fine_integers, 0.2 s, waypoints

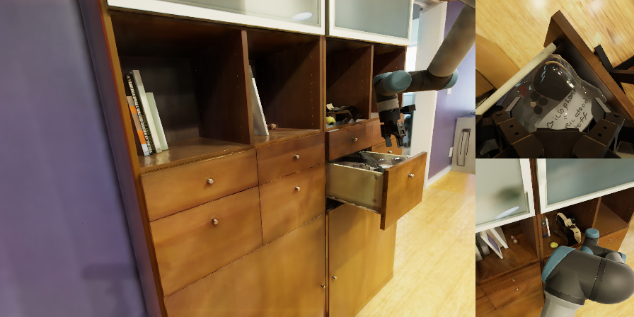R 626 -385 -103, -20 -4 -98, -85 50 16, 85. Camera 3 605 131, 90 -38 -23, -41 -91 -9
62584,-38493,-10349,14732,-25501,-1000,8494

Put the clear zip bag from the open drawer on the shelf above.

62137,-38751,-13125,16133,-24687,-1111,8495
